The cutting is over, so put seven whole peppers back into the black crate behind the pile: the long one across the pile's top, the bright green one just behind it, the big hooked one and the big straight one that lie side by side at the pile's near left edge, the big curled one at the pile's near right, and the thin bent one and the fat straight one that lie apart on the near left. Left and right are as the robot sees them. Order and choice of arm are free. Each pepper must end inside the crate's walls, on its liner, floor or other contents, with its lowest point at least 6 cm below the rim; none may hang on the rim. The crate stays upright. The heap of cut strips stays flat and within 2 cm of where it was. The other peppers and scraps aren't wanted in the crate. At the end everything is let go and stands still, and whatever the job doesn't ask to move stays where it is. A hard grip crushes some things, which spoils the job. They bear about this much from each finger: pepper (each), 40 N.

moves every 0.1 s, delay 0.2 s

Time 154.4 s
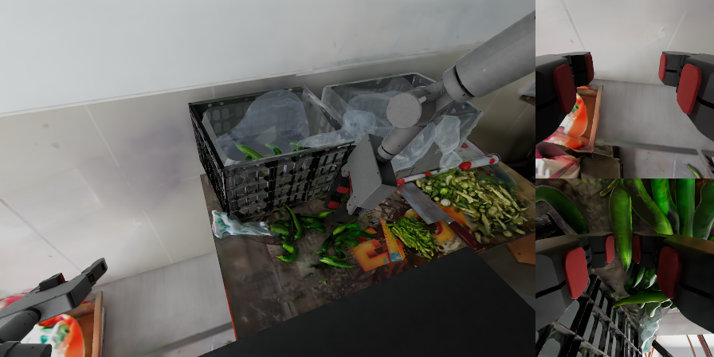C545 R555670380476596512493511401049e605508333 L344707347471568568593502537106e394635205 E480546

hold
R500500500500500500514
R501499500499499499500
R503498500499499497500
R504499499499499497509
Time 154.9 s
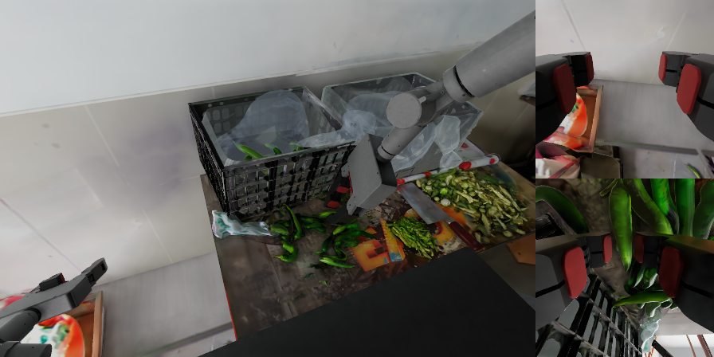C545 R555670379476596511493510401033e604508333 L344707347471568568593502537106e394635205 E480546

R505500499499499497495
R504501499499500498495
R502502500500500499495
R502502500500500500495
R501501500500500500495
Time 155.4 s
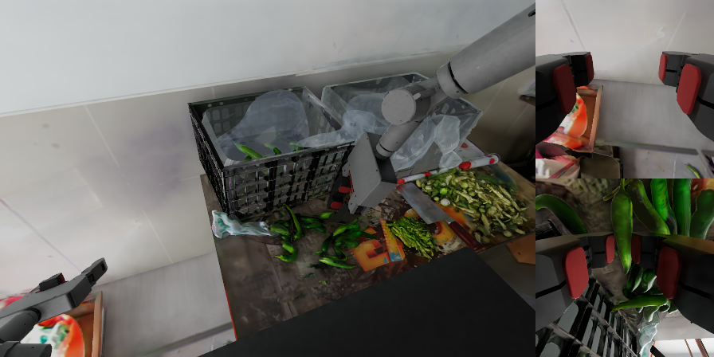C545 R557669379480597510494509401033e602508333 L344707347471568568593502537106e394635205 E480546

R500501499500500500495
R500502500500500500495
R500502500500500500495
R500502500500500500495
R500501500500500500495
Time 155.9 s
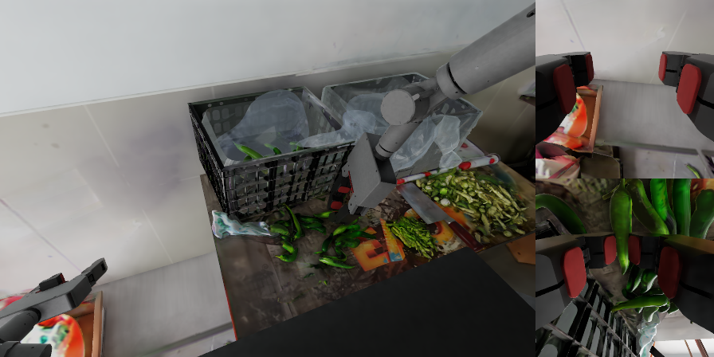C545 R557670379480597510494509401024e602508333 L344707347471568568593502537106e394635205 E480546

R500501500500500500496
R500502500500500500495
R500502500
hold
R500501500
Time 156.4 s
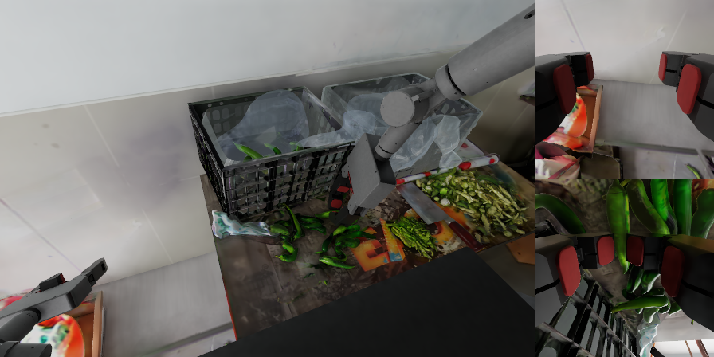C545 R557671379480597510494509401003e602508333 L344707347471568568593502537106e394635205 E480546

R500500500500500500509
hold
R500497499
R500495498
R501493498
R501492497
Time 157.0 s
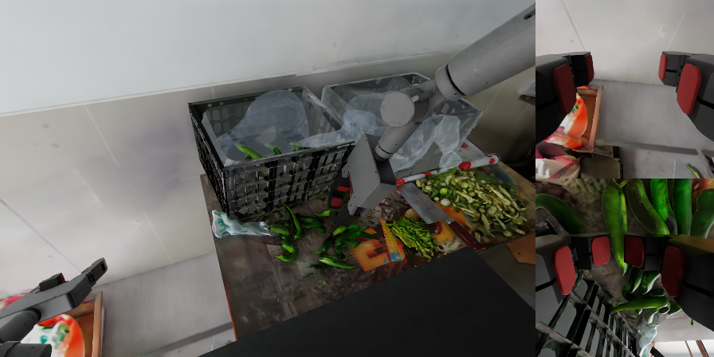C545 R556670380480597511494510401002e602508333 L344707347471568568593502537106e394635205 E480546

R501494498
R501494498
R501492498
R501494498
hold
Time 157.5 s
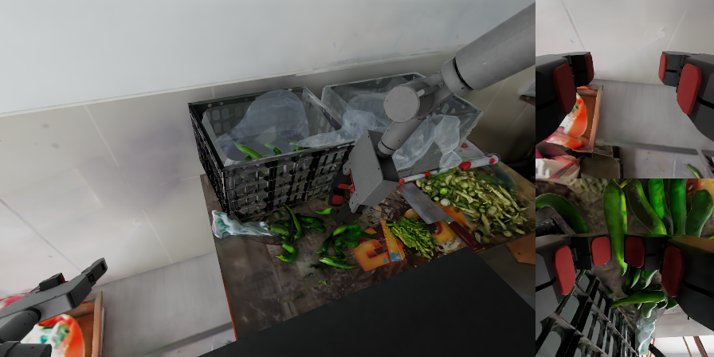C545 R557666378480597511495510401002e603505331 L344707347471568568593502537106e394635205 E480546

hold
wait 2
R501493498
R501486497
R501472494
R502462490
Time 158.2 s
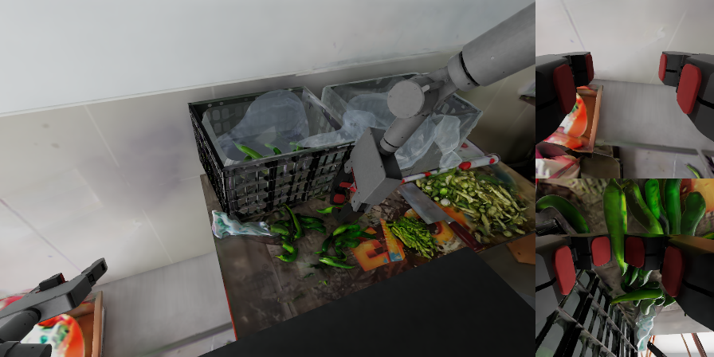C545 R557663378480597511495510401002e604501327 L344707347471568568593502537106e394635205 E480546

R497451488501505501500
R492443487501509501500
R487440487501511501500
R483439487501513502500
R482439486502514502500e505479457
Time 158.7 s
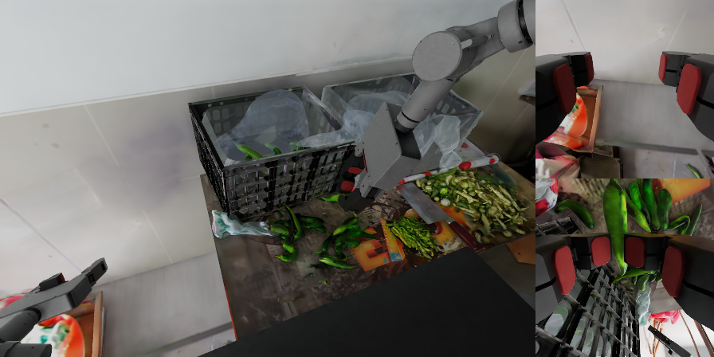C545 R556637371480597514483510402002e608490311 L344707347471568568593502537106e394635205 E480546

R483439486502513502500e507484459
R480441491502514502500
R476442495501515503500
R467452510501516503500
R459462525502516502500
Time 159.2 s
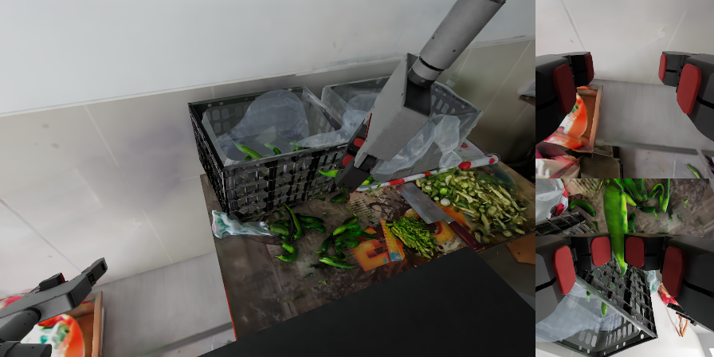C545 R545606365480596521457511410002e604481294 L344707347471568568593502537106e394635205 E480546

R457482536501514501500e463506526
R457495543501512501500e464513539
R458503546501511502500
R460505547501510501500
R459507547501511501500
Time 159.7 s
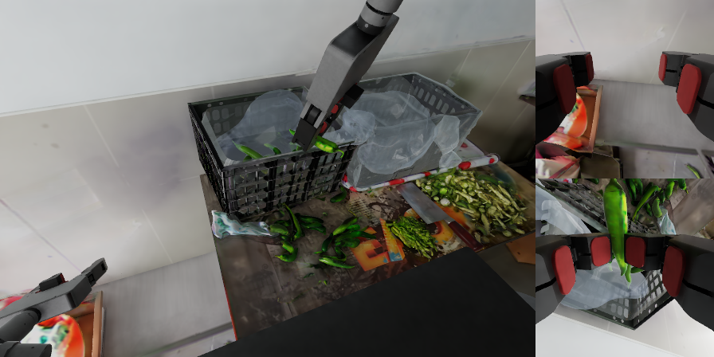C545 R523595386483594529435511425002e585485302 L344707347471568568593502537106e394635205 E480546

R459510546500512501500
R467527537498508500500e454546537
R476544527496505498500e456555535
R488547514496502497500
R496544503496500497500
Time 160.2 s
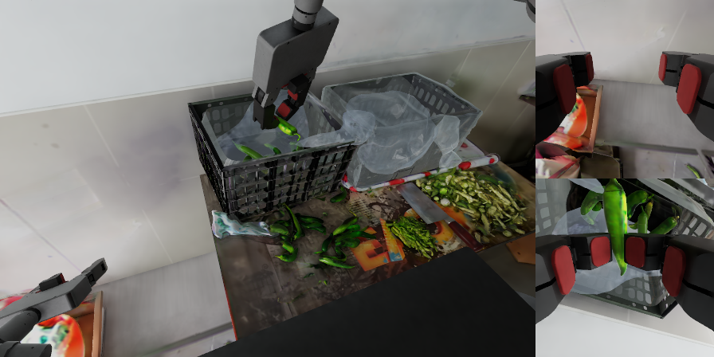C545 R505605407487595529423509437002e562502318 L344707346471568568593502537106e395635205 E480546

R499530500497500498500
R500521500498500498500
R500510500
R500503500
hold
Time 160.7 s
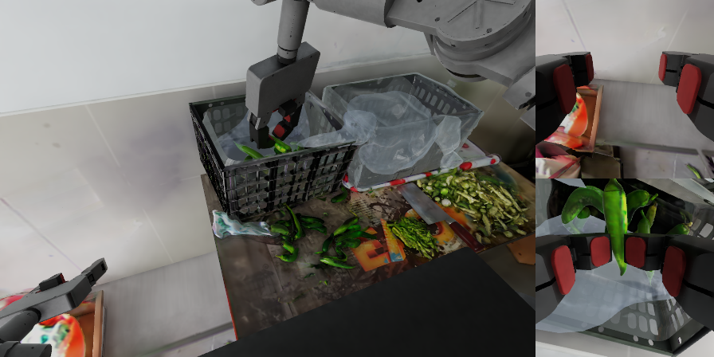C545 R504619409491596526423510437002e553515325 L344707347471568568593502537106e394635205 E480546

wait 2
R500504500
R500507500
R500508500
R500508501
R500508501
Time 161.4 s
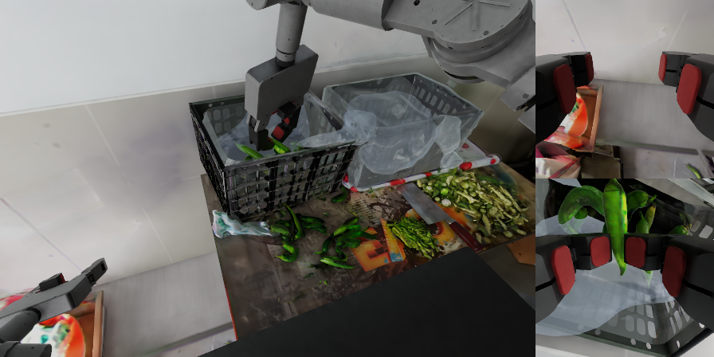C545 R503621408491596525424510436002e553515325 L344707347471568568593502537106e394635205 E480546

R500508500
R500508500
R500508500
R500508500
R499508500
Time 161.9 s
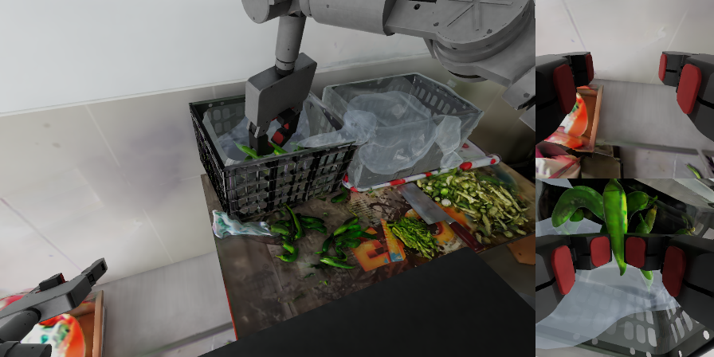C545 R504625408491596525424510436002e554515326 L344707347471568568593502537106e394635205 E480546

R499508500
R500508500
R500505500
hold
hold
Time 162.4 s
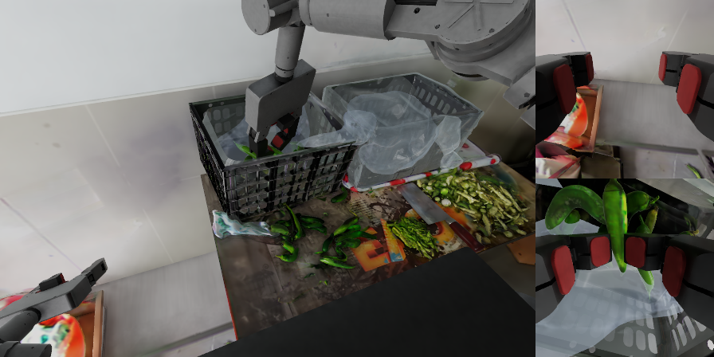C545 R503628408491596526424510436002e554516326 L344707347471568568593502537106e394635205 E480546

hold
R500499500500501500540
R500499500500500500540
R500497500500500500527
R500495500500500500514
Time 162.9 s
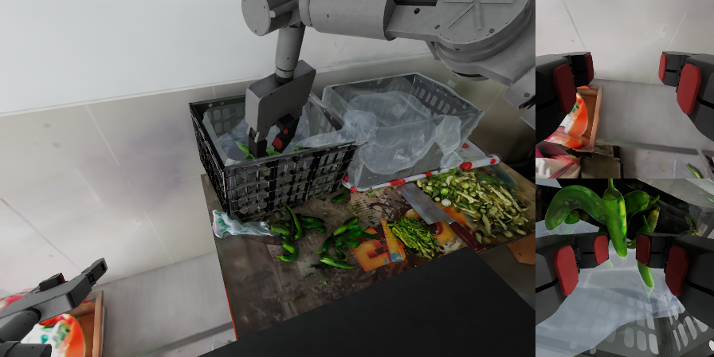C545 R504628409491596526423510437046e554515326 L344707347471568568593502537106e394635205 E480546

R500490500500500501505
R500486499
R500474499502500501500
R501465499503500501512
R502453496504500503500
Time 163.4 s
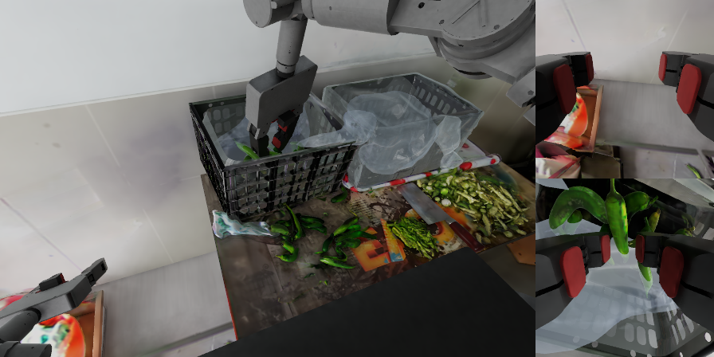C545 R504622408490596526424510436063e556511324 L344707347471568568593502537106e395635205 E480546

R504446491504500503505
R510450477503500502516
R515459463502501501510
R518472451501501501516
R521481447501500501521e539463458
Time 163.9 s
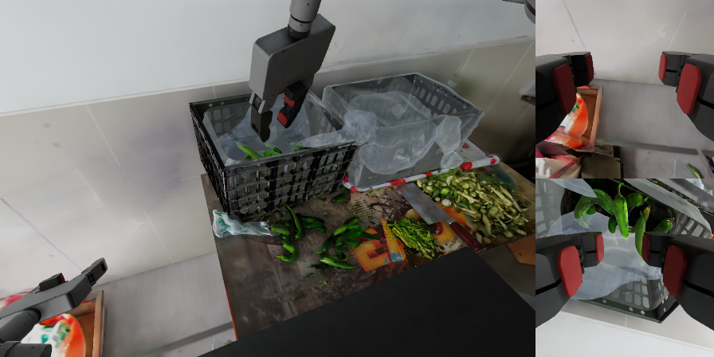C545 R507598398487594531423510437064e567495312 L344707347471568568593502537106e394635205 E480546

R521486448501500501514e538471461
R520486452501500500515
R516489460500500500510
R513491467500500500509
R509494478501500500505
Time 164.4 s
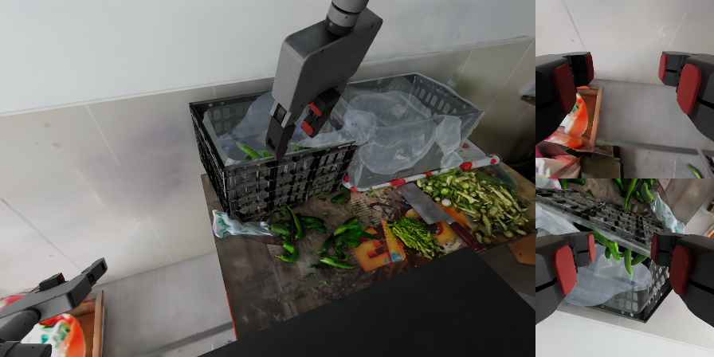C545 R518591372487594532423510437103e582481293 L344707347471568568593502537106e394635205 E480546

R505496487501500500505e515497495
R502498494e511499503
hold
hold
hold
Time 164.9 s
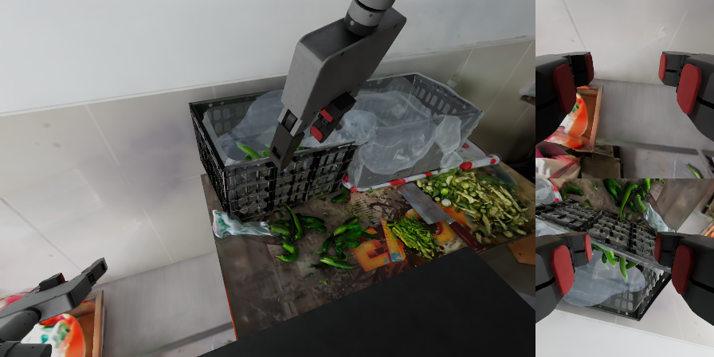C545 R519589365486593533423510437106e588478287 L344707347471568568593502537106e394635205 E480546

hold
hold
hold
hold
hold
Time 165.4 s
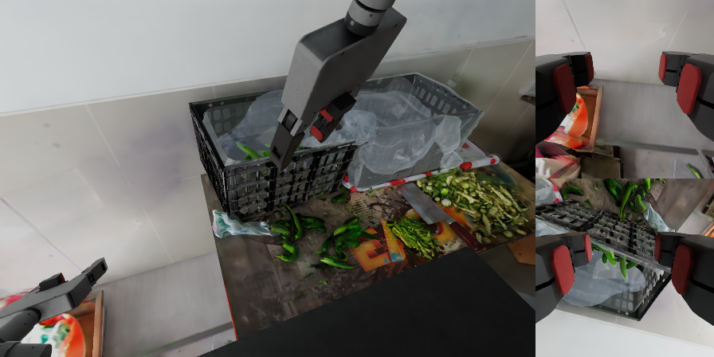C545 R519589365486593533423510437106e588478287 L344707347471568568593502537106e394635205 E480546

hold
hold
hold
hold
hold
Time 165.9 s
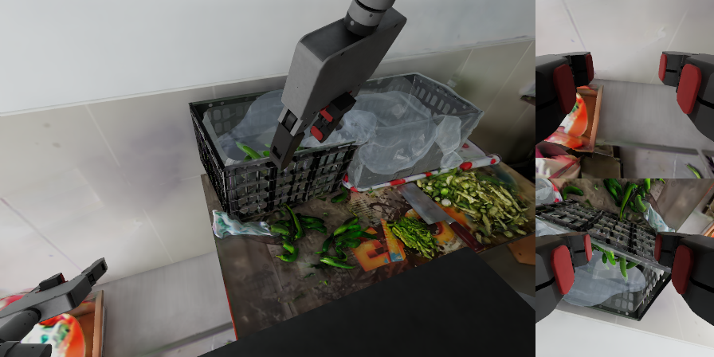C545 R519589365486593533423510437106e588478287 L344707347471568568593502537106e394635205 E480546

hold
hold
hold
hold
hold
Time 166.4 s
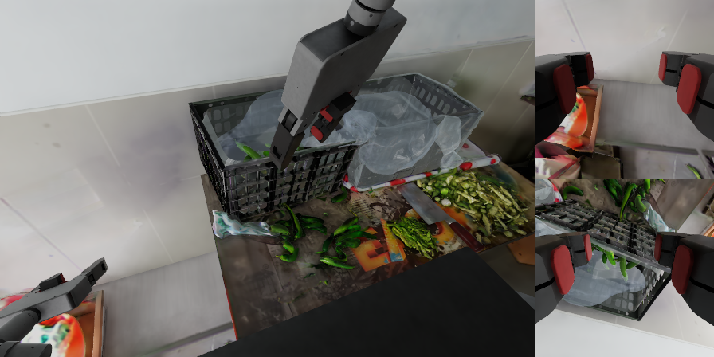C545 R519589365486593533423510437106e588478287 L344707347471568568593502537106e394635205 E480546

done
